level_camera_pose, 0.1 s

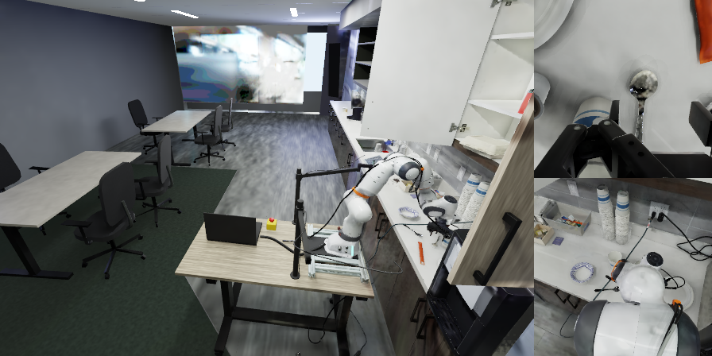R 1128 1106 1292, 17 97 16, -69 0 72, 66. Camera 1191, 0 46 89, 100 0 0
R782776573517597516431500572066

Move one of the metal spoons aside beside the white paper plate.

R785788575517597516431500573067
